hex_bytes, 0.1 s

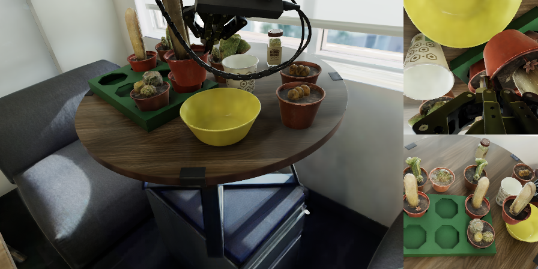R -10 202 587, -27 89 37, -96 -23 -15, 5. Camera 379, -7 59 80, 99 11 0

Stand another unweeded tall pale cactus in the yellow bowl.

85C7BE8017F67FF806FFF
